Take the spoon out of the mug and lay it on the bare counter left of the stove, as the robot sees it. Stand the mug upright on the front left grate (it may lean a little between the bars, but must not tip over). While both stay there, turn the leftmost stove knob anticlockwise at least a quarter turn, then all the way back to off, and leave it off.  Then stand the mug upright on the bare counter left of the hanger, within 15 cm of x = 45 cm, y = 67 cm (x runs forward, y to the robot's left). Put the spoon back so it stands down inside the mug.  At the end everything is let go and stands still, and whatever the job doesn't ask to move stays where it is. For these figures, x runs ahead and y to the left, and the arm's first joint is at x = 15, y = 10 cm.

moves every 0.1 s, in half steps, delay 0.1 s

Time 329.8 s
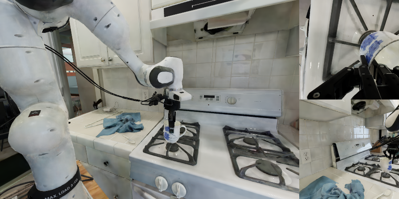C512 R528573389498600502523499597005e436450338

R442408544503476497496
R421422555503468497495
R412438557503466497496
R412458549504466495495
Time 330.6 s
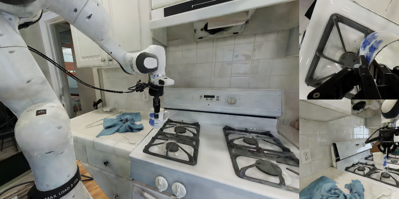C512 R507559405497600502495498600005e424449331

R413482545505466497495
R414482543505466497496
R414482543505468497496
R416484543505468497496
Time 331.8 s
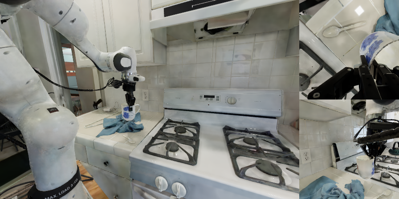C512 R471555427495600503457495590005e417449327

R422494551505478497496
R423494554504478499496
R426492559504480499496
R426494565504480499495
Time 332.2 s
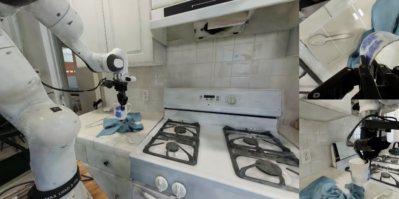C512 R458555433495600502447495585005e416450327

R428496567504480499496
R427498569504480499496
R427498571504480499495
R426498573504482499496
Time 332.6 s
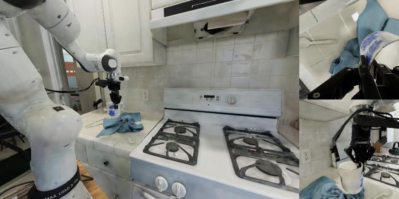C512 R445555440495600502437495578005e417449329

R424498574506482500496
R423500576506482500496
R423500576506482500496
R425500579506482500496
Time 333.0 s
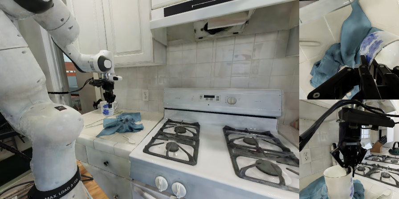C512 R433554447495600501429495571005e418449334

R424500581506482500496
R426500581506482500496
R426502581507482498495
R426504581507482498496
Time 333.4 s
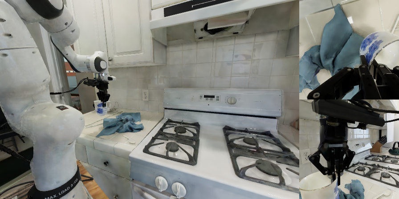C512 R419554455493600501422494562005e420449341

R426504581507482498496
R424506581507484498495
R423506583507486498496
R422508582507486498495
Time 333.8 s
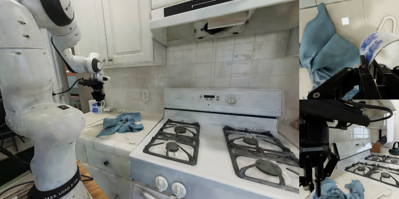C512 R409555462493600501417494556005e422450348

R420512582506488500496
R418518579506492500496
R419520577506494500496
R415524576508496500496
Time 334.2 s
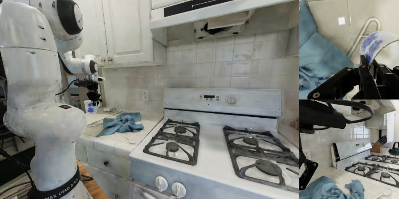C512 R395557470494600500414495550005e423453358

R413528576508498500496
R413528574508498502496
R414534572508500502495
R416538572508500502496
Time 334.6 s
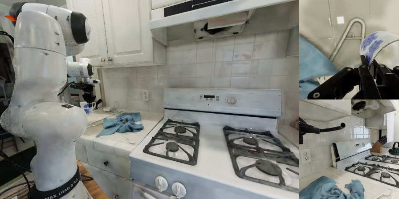C512 R384561477494600501413495549005e424457368

R421540568508500502496
R436532559508500502495
R450530553508500502495
R462528548508500502496
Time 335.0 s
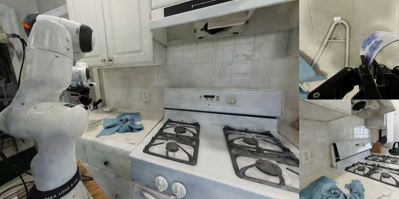C512 R375567481494600500413495549005e424461376

R468526543508500502495
R470522540508502502495
R473518538508502502495
R476514535508500500495
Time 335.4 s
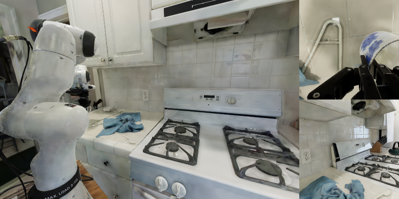C512 R372571483494600500413495549005e423464381

R478512535510500501496
R481510532510500501495
R481510530510500503495
R484510529508500502495
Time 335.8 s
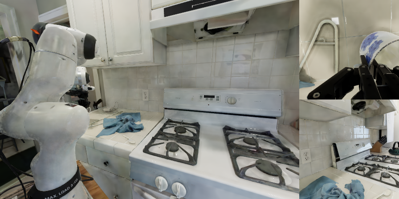C512 R370574485494600500413495549005e423466383

R486506527508500500495
R486504527508500500496
R487500525510500501495
R489498524510500503495
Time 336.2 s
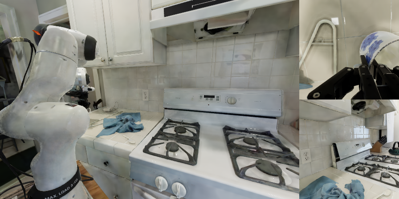C512 R369575485494600499413495549005e422467384

R489496524510500503495
R492496523508500500495
R493498519506500500495
R494500513
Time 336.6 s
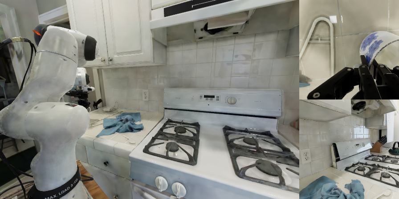C512 R368575487494600502413494549005e422467385

R496500507
R499500504
hold
hold
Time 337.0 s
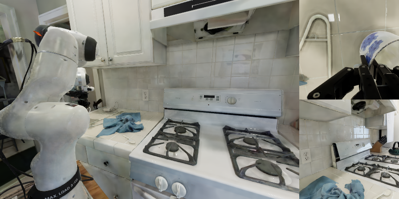C512 R368575488494600503413493549005e422467385

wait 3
R501506498
R501512498
R501516498
R501518498
R500520500
R500518500
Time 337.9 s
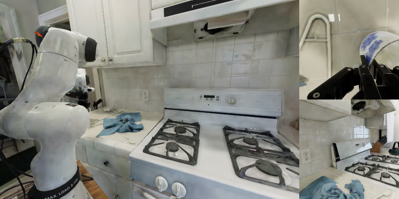C512 R368577488494600503413493549005e422468386

R501520498
R499520498
R499518496
R501518496
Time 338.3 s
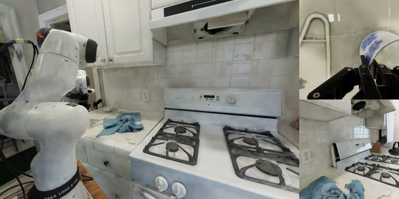C512 R368579489494600503413493549005e422469387

R501520496
R502520494
R502526494
R502532492
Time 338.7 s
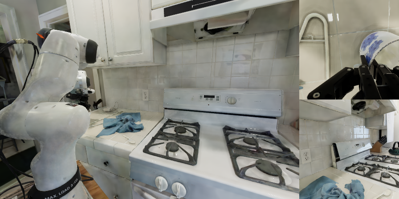C512 R367580489494600504413493549005e422469388

R503536490
R500500500
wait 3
R501500498500500500525
R501500498500500500525
R501500498500500500524
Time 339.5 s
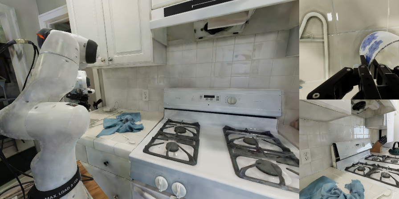C512 R367580490494600504413493549011e422469388

R501500496500500500515
R502492494498500499507
R502484494
R502460494
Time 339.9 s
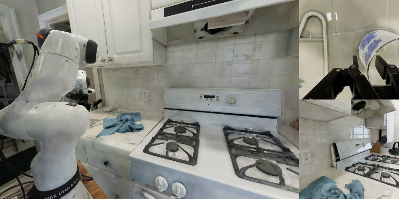C512 R367579490494600504413492549031e422469388

R505440491
R530422473498486499500
R554410455498474499500
R577428440498464499500
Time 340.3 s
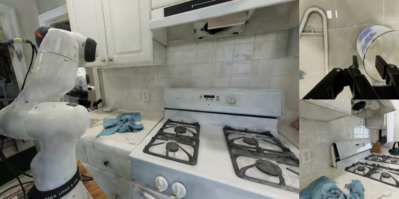C512 R368572491494600506412492547031e422467385

R594450428499460498500
R599476419499458498500
R598490415499458498500
R594496416501456498500
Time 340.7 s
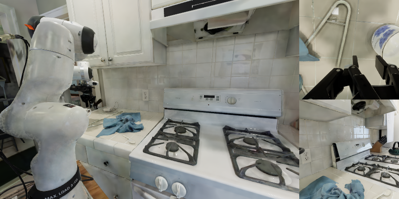C512 R380564487494600505405493530031e425461376

R591496419502456499500
R591500423502458499500
R593502426502460499500
R592504430502462499500
